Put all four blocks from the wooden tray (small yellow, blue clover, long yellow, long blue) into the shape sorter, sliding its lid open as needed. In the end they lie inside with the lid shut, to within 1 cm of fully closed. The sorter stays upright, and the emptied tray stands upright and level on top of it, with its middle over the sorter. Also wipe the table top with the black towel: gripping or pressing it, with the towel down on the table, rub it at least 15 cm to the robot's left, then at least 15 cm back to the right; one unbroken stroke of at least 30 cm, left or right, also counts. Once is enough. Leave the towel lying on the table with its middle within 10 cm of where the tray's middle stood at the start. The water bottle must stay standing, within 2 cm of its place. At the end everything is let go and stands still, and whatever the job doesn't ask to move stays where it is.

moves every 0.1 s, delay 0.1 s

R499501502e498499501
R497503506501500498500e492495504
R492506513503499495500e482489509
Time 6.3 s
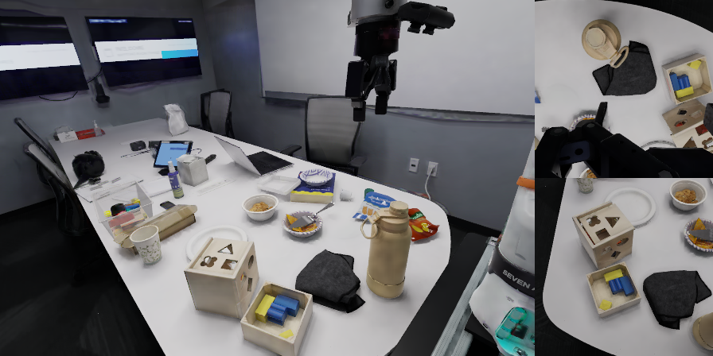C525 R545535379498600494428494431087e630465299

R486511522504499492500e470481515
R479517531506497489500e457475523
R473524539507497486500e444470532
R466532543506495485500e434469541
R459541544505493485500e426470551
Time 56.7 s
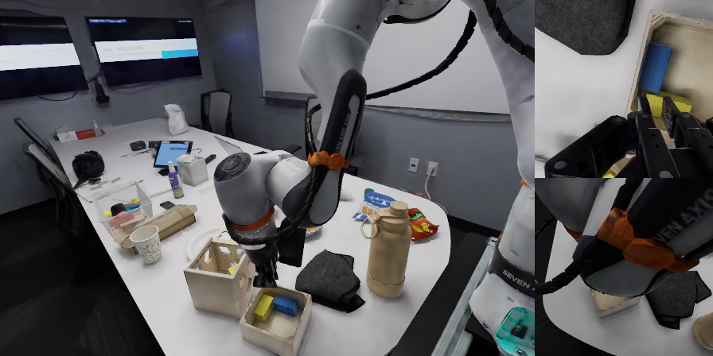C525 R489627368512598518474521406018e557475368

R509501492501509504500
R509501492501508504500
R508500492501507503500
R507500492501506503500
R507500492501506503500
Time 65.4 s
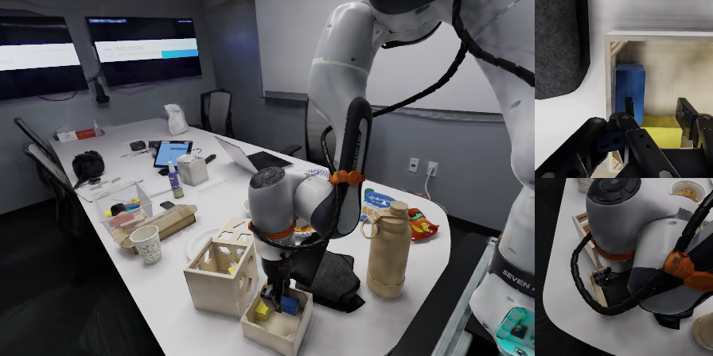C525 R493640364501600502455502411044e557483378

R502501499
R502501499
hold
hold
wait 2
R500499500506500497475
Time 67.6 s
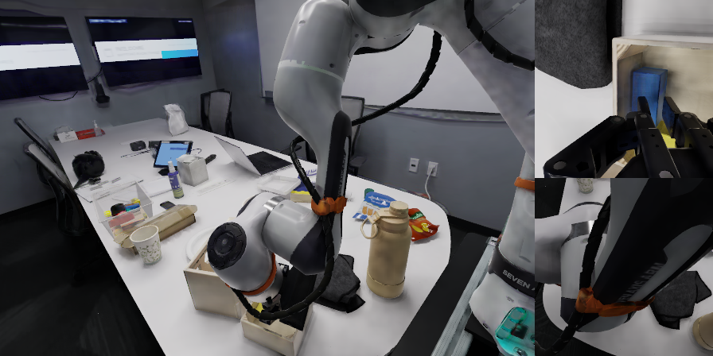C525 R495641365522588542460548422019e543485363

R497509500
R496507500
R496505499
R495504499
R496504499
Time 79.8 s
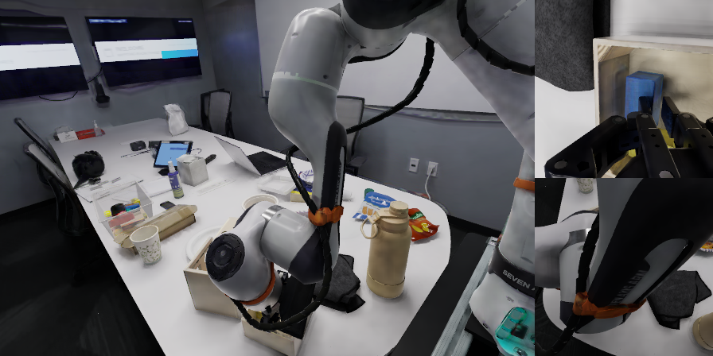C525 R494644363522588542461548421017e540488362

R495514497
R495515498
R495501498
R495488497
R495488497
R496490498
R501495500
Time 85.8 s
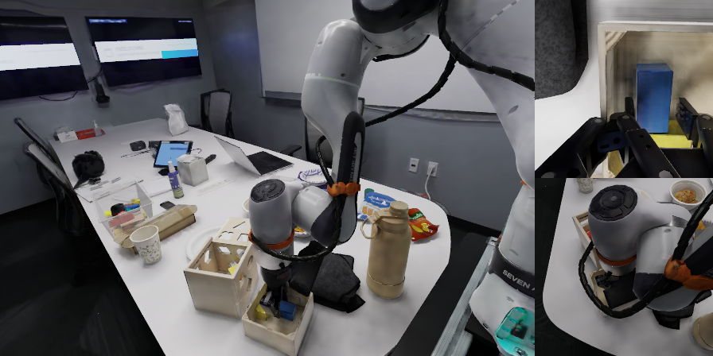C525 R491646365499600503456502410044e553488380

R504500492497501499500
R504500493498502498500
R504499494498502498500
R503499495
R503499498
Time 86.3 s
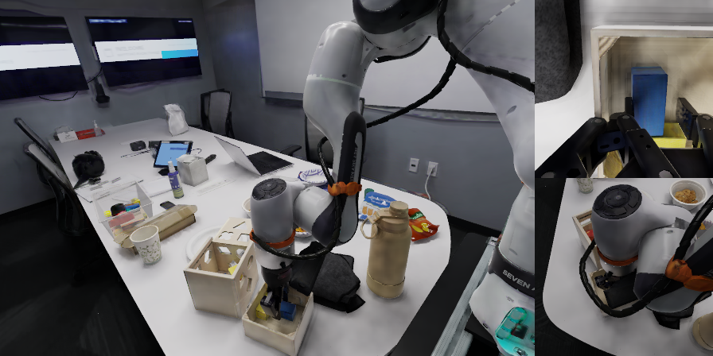C525 R492646363499600500455500411044e554489381

R503499500
R502499502
R502499502
R501499502
R501499502
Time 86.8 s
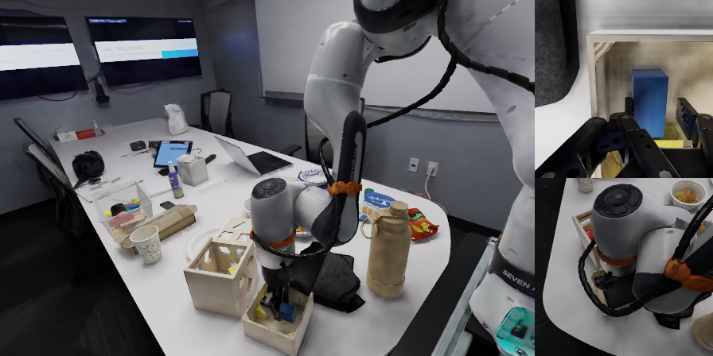C525 R492646363500600499454499411044e555488381

hold
hold
hold
hold
hold
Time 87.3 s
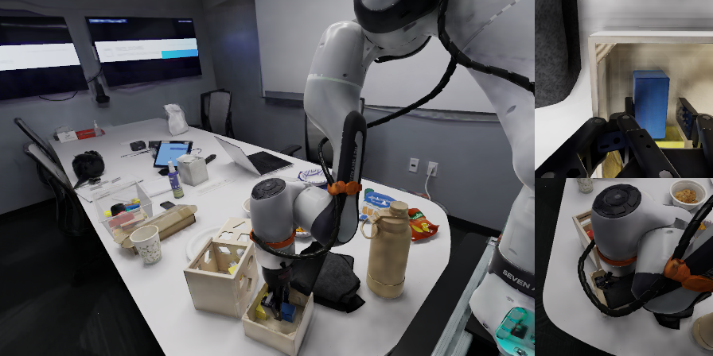C525 R492646363500600500454500411044e555488381

R499499501500500500460
R499499501500500500460
R499499501500500500460
R499499501501500501469
R500500501501500501471
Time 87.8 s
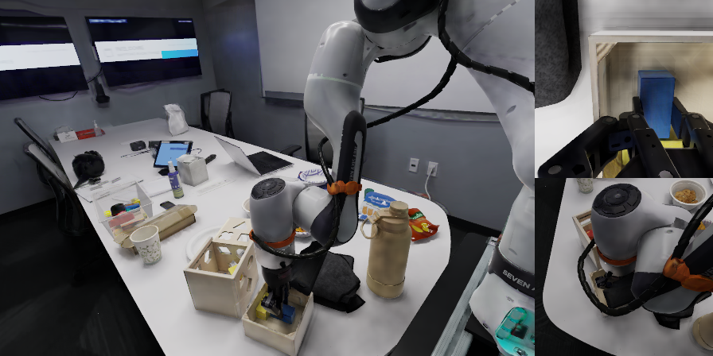C525 R492646363500600500454500411029e555488381

R500500501500500501471
R500500500500500501471
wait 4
R501484499
R503469498
R498448500501503499490
R494433502501506498490
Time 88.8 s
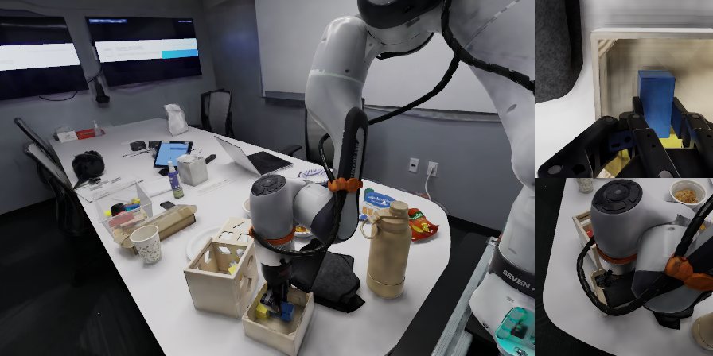C525 R491641363499600499453499411029e558484379

R489425507503509495490
R486423509505511494490
R482427512505513493490
R477431513505514492490
R470445516502514495490
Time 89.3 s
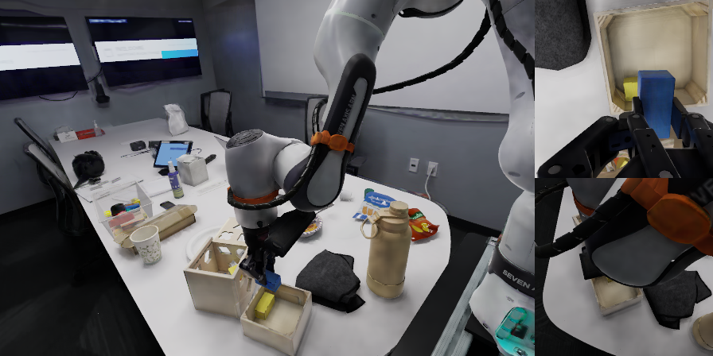C525 R484615367504600505440506420029e566471371

R464458518500514498490
R462470518497515500490
R460484519495516501490
R456493518494518502490
R456500515493518502490
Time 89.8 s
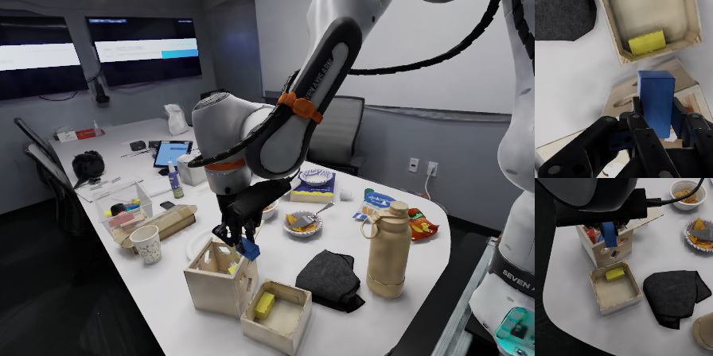C525 R472602376503600508428508432029e567469367

R464505508493514501490
R468507506493513501490
R471508504494511500490
R473506504494511500490
R476506503495510500490
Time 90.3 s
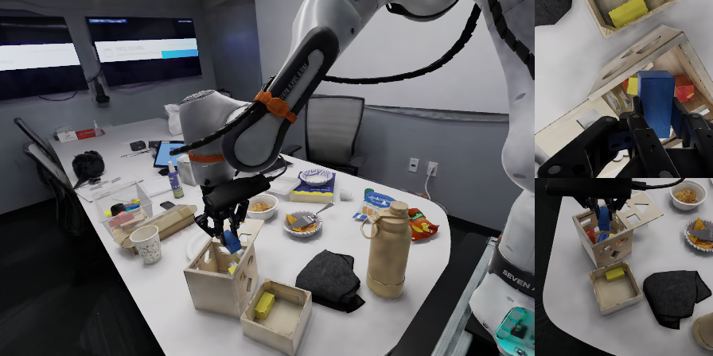C525 R462602382500600505419503442029e563474371

R479505502495509500490
R483506501495507499490
R485506500495507499490
R486506499495506499490
R486506499495506499490
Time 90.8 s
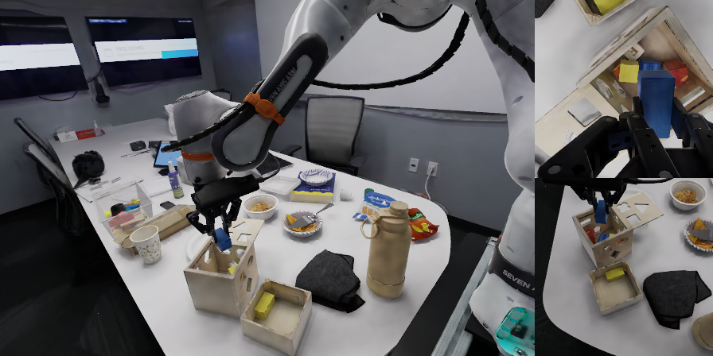C525 R457602384499600504415501447029e560477373

R487506499495506499490
R490506497495505498490
R492506496496504498490
R494506494496504498490
R495505494496503498490
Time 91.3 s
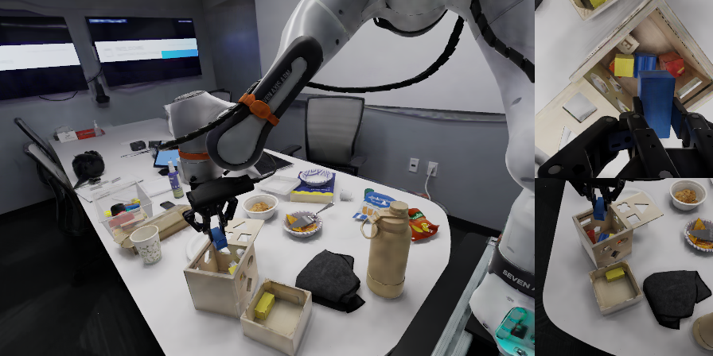C525 R455602385498600504414500450029e559478374

R496505494496503498490
R496505495496503498490
R496505495496502498490
R497504497497501499490
R498503498
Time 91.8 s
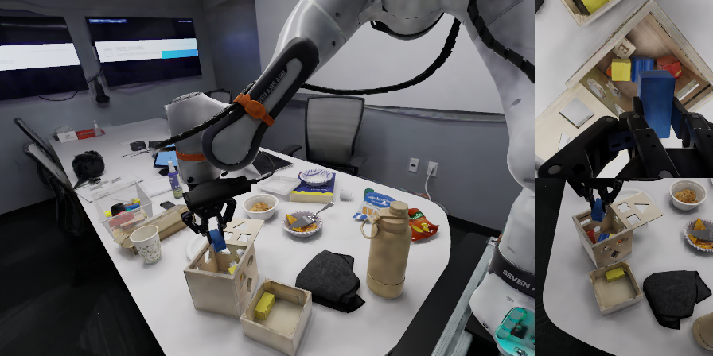C525 R454603384500600501412500452029e558479375

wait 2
R501498501
R502498501
R502498500
R502498500
R502498500
R502498500
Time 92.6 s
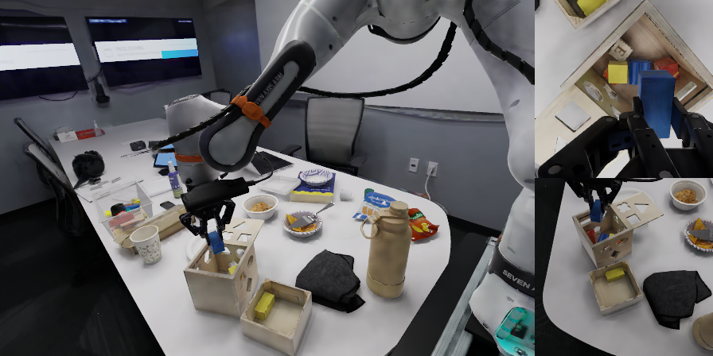C525 R453604384500600500412500452029e557480375

R502498500
R502498500
R502498500
R502498500
R502499500
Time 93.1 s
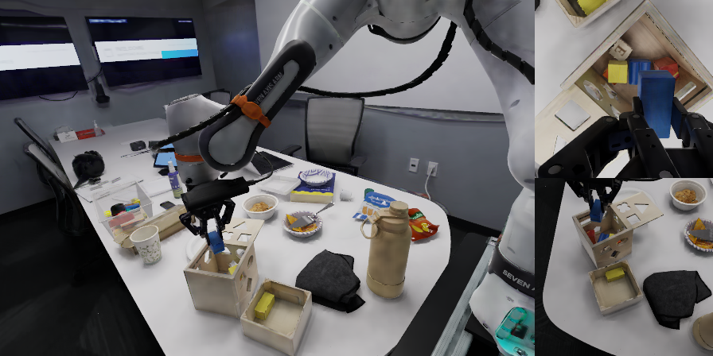C525 R453604384500600500413499451029e557480375

R502500500
R502500499
R502501499
hold
hold
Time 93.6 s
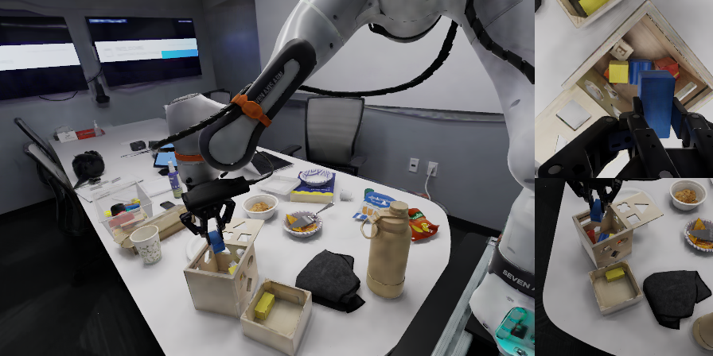C525 R454603384500600500413500451029e558480375

hold
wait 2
R498515502
R497530503500501500490
R495533503
R492543501
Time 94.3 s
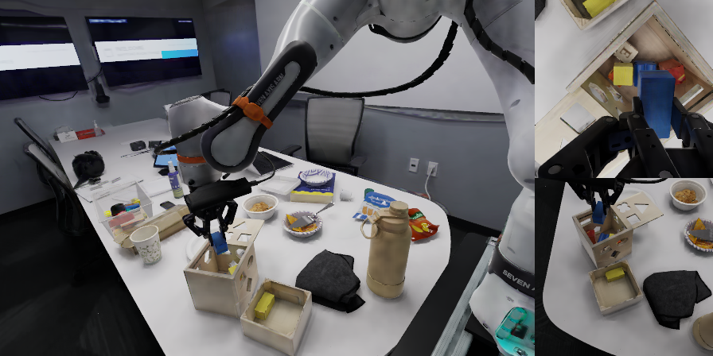C525 R456607385502600499412501452029e557481376

R488549500
R486552500
R485542501502501502490
R484538501502501503490
R484533502502501503490
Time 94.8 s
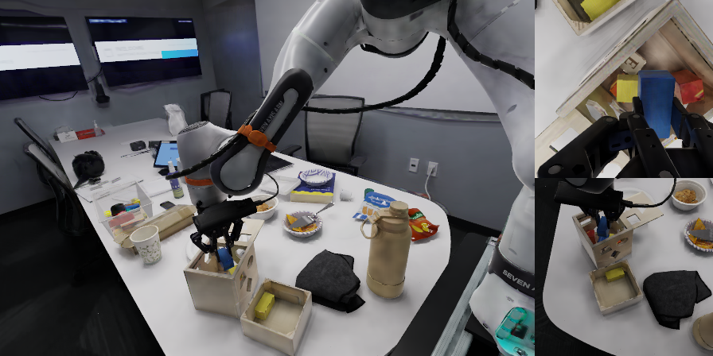C525 R457620384502600498413501451029e553487378

R485531502502501503490
R486529502502501502490
R486527501502501502490
R486524501502501502490
R486523500502501503490
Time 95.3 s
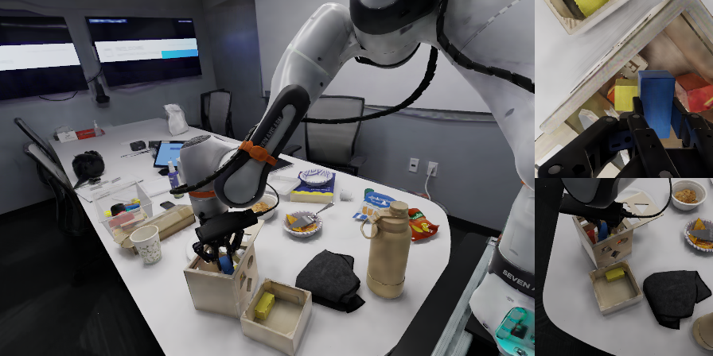C525 R456627385502600498413501451029e550491380

R486522500502501503490
R487521501502501502490
R489518500502501502490
R491514499502501502490
R492513499502501502490
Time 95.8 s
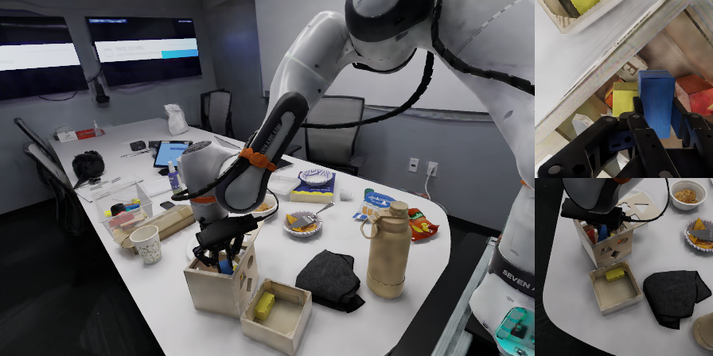C525 R456629385502600498413501451029e549493380

R492513499502501502490
R492513499502501502490
R492513499502501502490
R493513499502501502514
R496513500501501501510
R498512501500501500510
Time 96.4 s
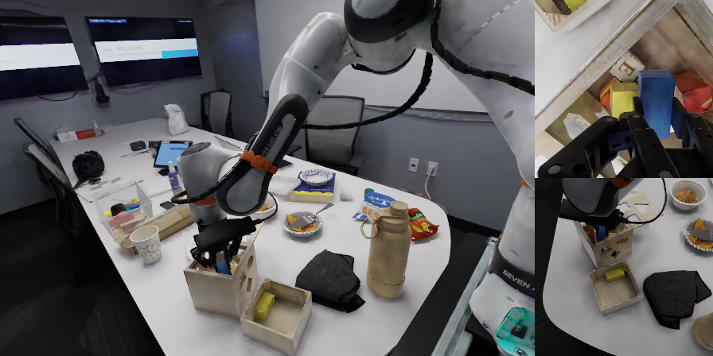C525 R454630384500600500412500452035e549494380

R498510501
R496505501
R495500500
R497497500
R499497499
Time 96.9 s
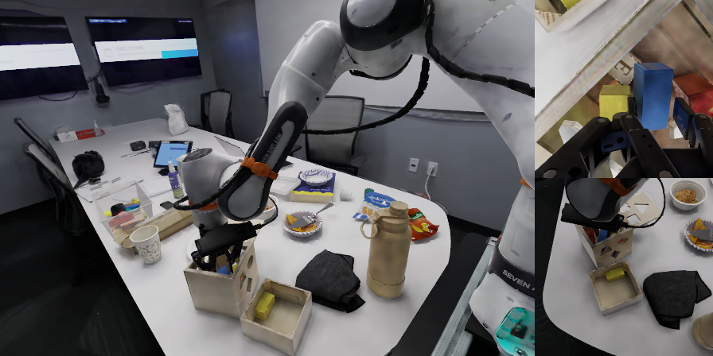C525 R454633385500600500412500453039e548496381

R500498499
R501498499
R501498500
R501498500
R501498500
R501498500
R501498500
R501498500
R502498500
R502498500
R502499500
R502499500
R502499500
R502499500
R502499500
R502499500
R502499500
R502500499
R502500499
R502500499
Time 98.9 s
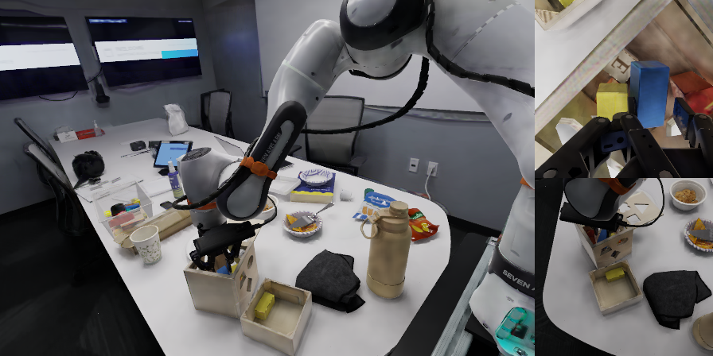C525 R453633384500600500412500452039e548496381

hold
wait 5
R500484500
R500468500
R500447500500498500500
R502432500501497499500
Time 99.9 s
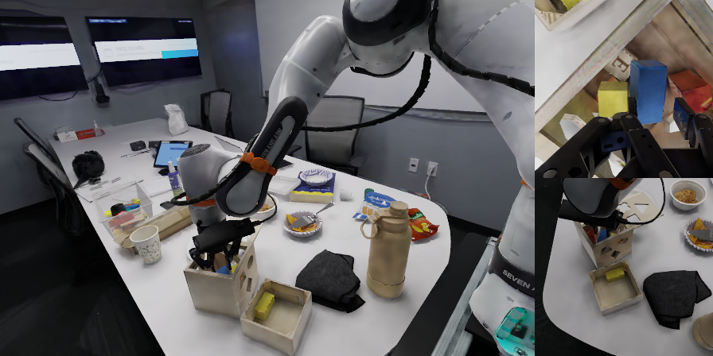C525 R453627385500600500412500453039e550492380

R515435493502489498500
R528444485503482497500
R541467478503479496530
R548485475502479496530
R549497475502480496528
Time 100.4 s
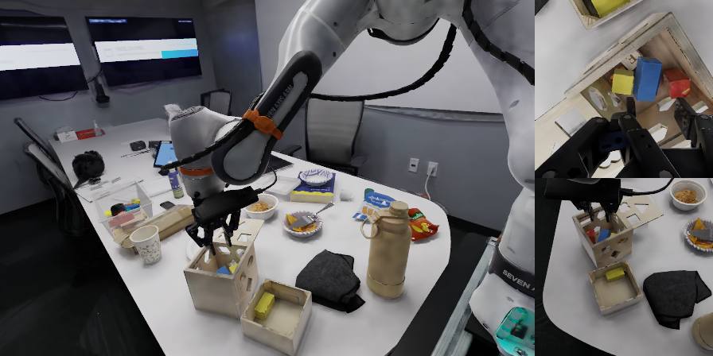C525 R461608380503600506421506439050e558479375

R545506476501481498519
R539510477501481500510
R535512478502480501500
R526520480500482503500
R518527482497484505500
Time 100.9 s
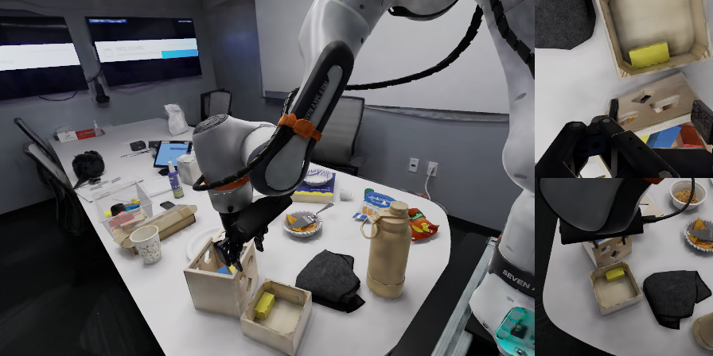C525 R479614371508599509436512424069e563473371

R511530485495486506500
R503524491495490506500
R495525493494491506500
R489524494494492506500
R486524495494492506500
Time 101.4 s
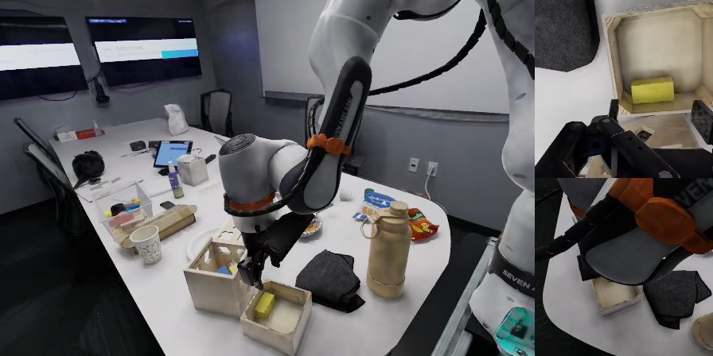C525 R487623367506600507444509417069e563474372

R485523495495493506500
R484520495495494505500
R483517495496494505500
R482515496496495505500
R481514497497495505500
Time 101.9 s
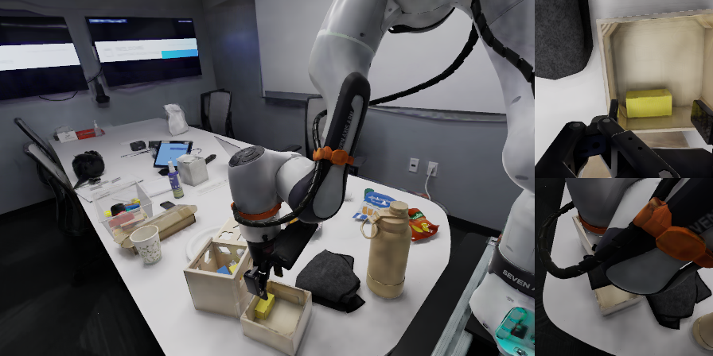C525 R488629365504600503448505415069e562478376

R481513498497495505500
R481513498497495505500
R481511499497496505500
R481508500498496504500
R480506501498496504500
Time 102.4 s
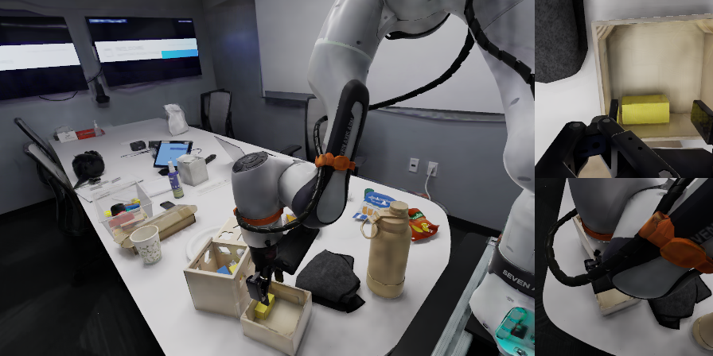C525 R488632364504600502449503414069e561479377

R480505501498496504500
R481505501498497504500
R482505501498497504500
R484505500499498503500
R489504500499498502500
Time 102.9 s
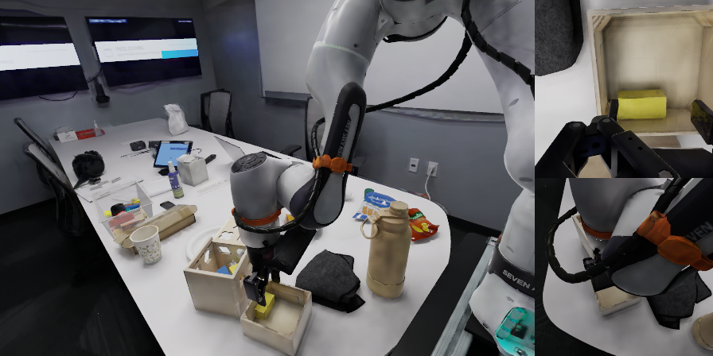C525 R485632364501600501451501413069e560481378

R494502500
R498501500
hold
R502499501
R502498500
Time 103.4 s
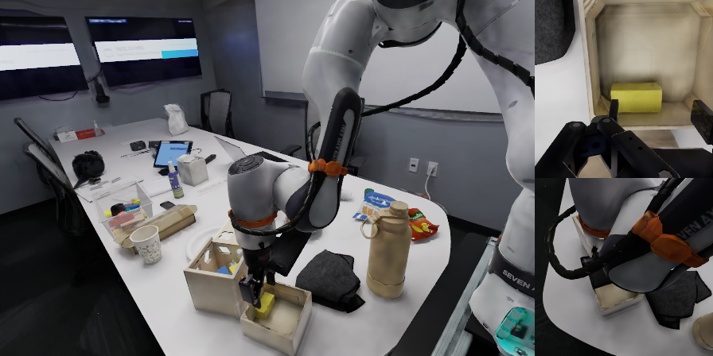C525 R483633364500600500452500412069e559482379

R502498500
R502498500
R502498500
R502498500
R502498500
R502498500
R502498500
R502498500
R502498500
R502498500
R501498500
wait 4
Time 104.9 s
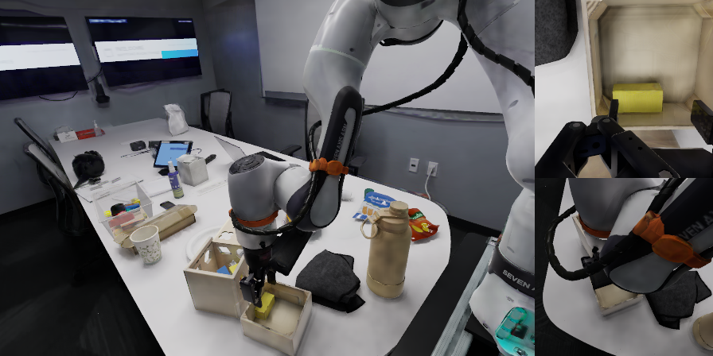C525 R483633364500600500453501412069e559482379

hold
R499511503500499500500
R499520505
R498523506500498500500
R497528506499498500500
R495529504
R493528504499498501500
R493525503
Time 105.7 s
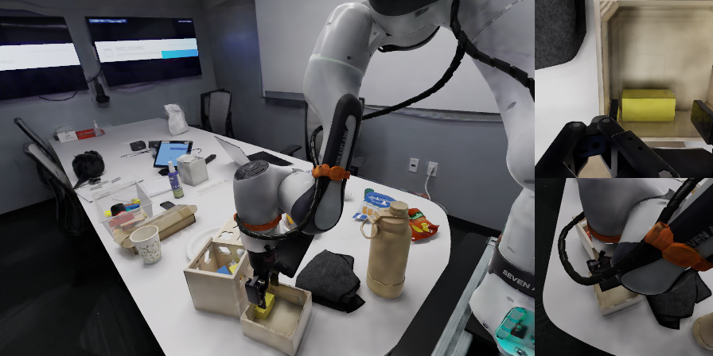C525 R485638367500600500455500411069e558485381

R493523501
R494521501
R495520500
R495520500
R496520500
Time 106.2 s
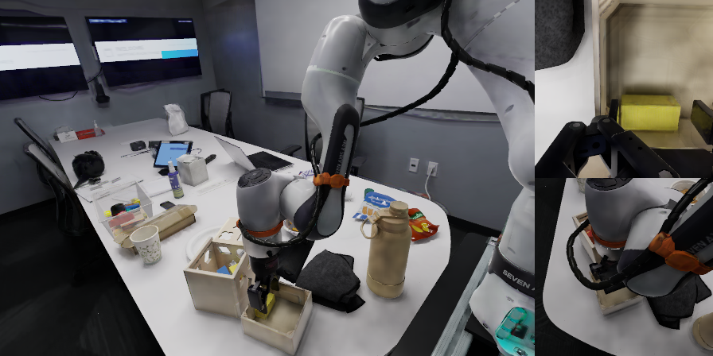C525 R485642367500600500456500410069e556488382

R495518500
R495516500
R494513500
R494512501
R494511501
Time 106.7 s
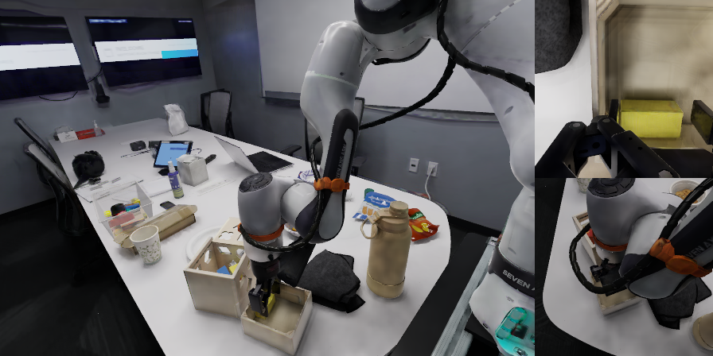C525 R486644367500600499456499410069e555490383

R495511501
R496510500
R497508499
R498504500
hold
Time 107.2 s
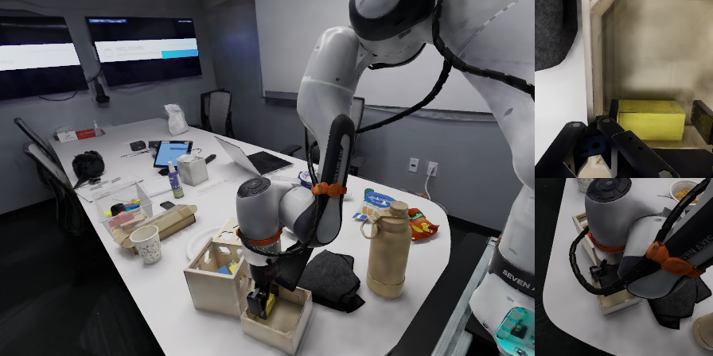C525 R484647366500600500456500410069e553492383

hold
R502499502
R502499501
R502499501
R502499501
R502499501
R502499501
R502499501
R502499501
R502499501
R502499501
R502499501
R502499501500499499460
R502499500500499499460
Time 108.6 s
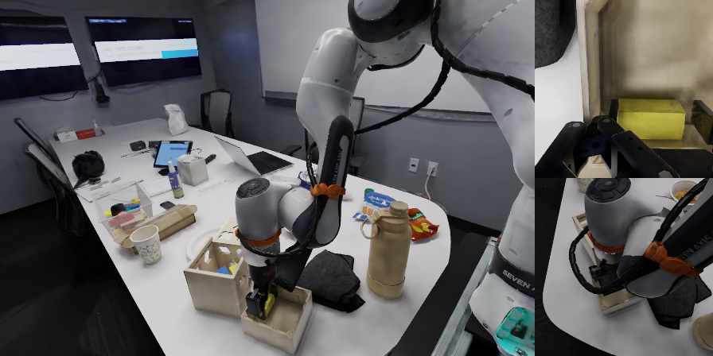C525 R484647367499600500456500410067e553492383

R502499500500499499460
R501499498500499499460
R501499498500499499460
R501499498500499499460
R501499498
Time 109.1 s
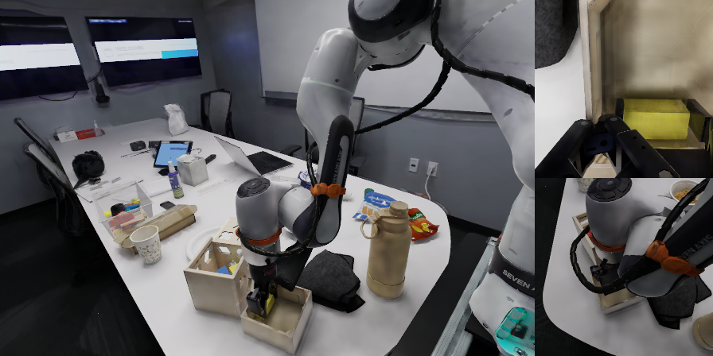C525 R484647367499600500456500410060e553492383

R501499498
R501499498
R501499498
R503484494
R506468489
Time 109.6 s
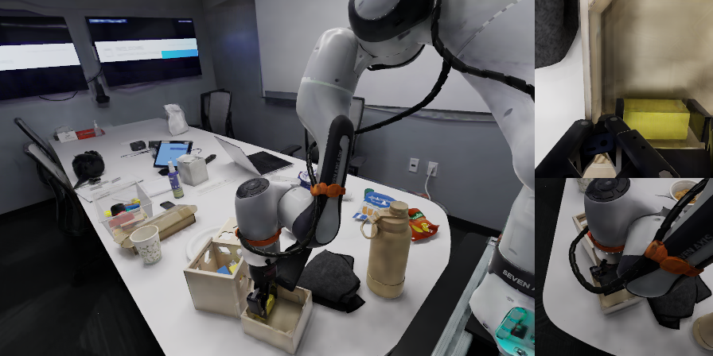C525 R484647367500600500457500410060e554490382

R505447492501501499490
R505430499502501498490
R502419510504502496490
R501416517505502495490
R492420525506503496490
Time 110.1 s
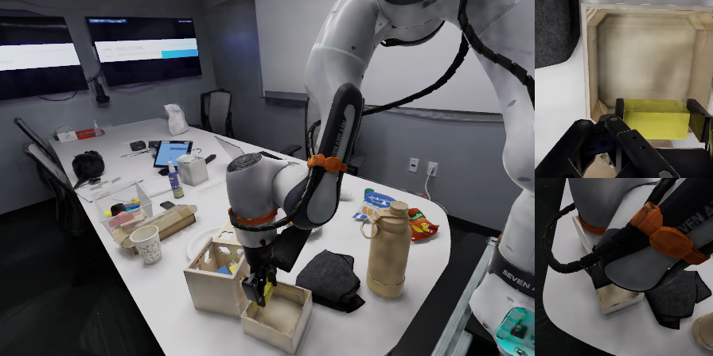C525 R485626365505600499455502411060e562479377

R482426530505503497490
R470445532503503500490
R460461533501504503490
R455475530499504506490
R461486523497504505490
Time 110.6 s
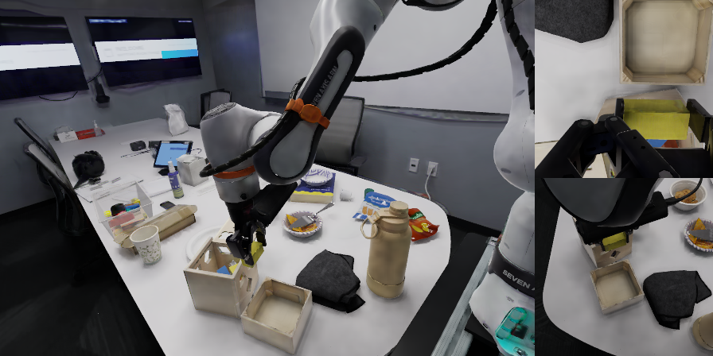C525 R478606374507600505453508412060e568470371

R463493519496504505490
R464497517496504505490
R465499516496503505490
R467500515497503504490
R470500514497503504490
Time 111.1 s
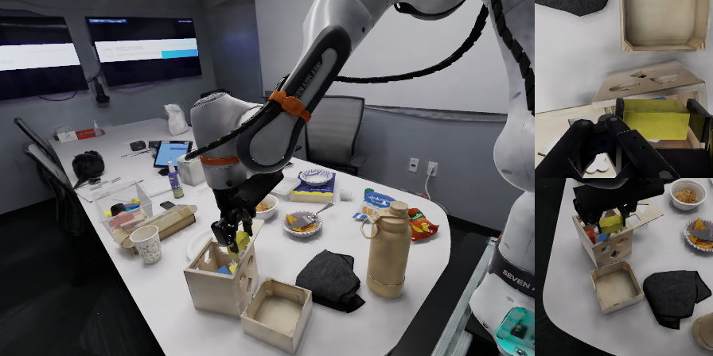C525 R471604379504600502450504413060e567473374

R472500512498503504490
R474500511498502503490
R476500511499502503490
R476500511499502503490
R477500511499502503490
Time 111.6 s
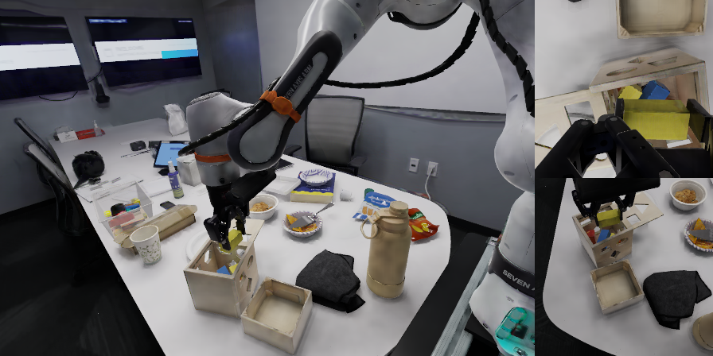C525 R466604381502600501449502414060e566475376

R480500510499502503490
R482500509
R485500508
R486500507
R487500507
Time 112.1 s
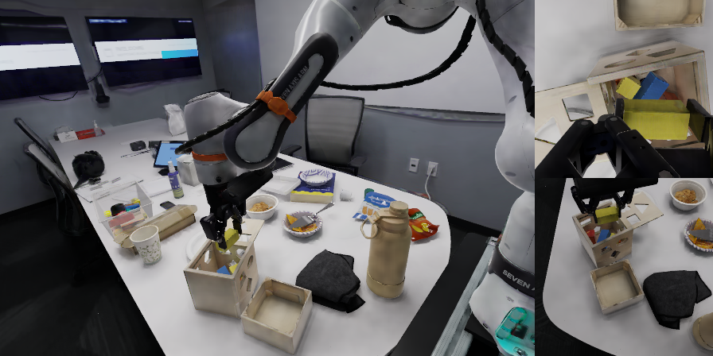C525 R464604382501600500449501414060e565477377

R487500507
R488501506
R491501503
R495501501
R498501500
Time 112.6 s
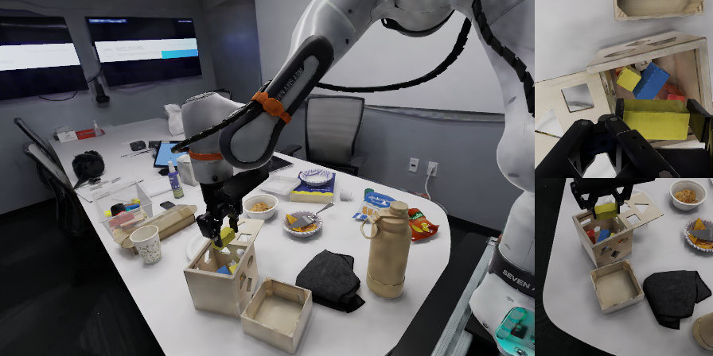C525 R461604384500600500448500415060e564478378

hold
hold
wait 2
R489506502
R476513504
R477528504
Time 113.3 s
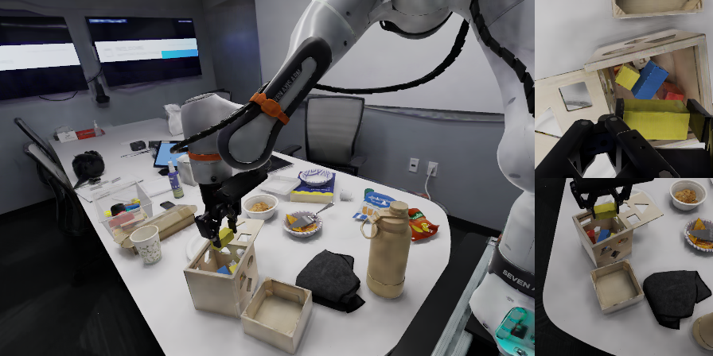C525 R459604384499600500447500415060e562480378

R482541502
R491548502
R494538503
R494533504
R493527504502501501490
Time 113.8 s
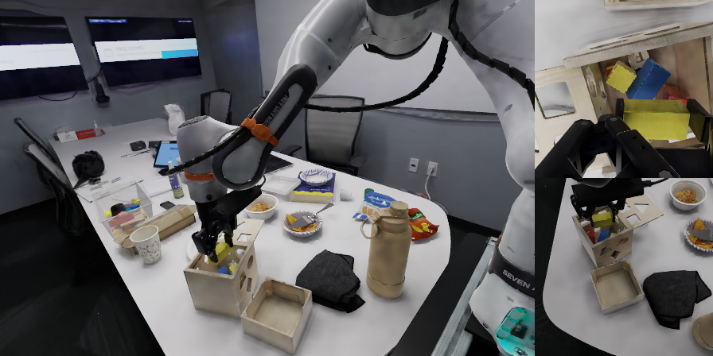C525 R456617384501600498449499414060e556487381

R493524504503502502490
R494522502503502502490
R494519502503502502490
R495517502503502502490
R495514502502502502490
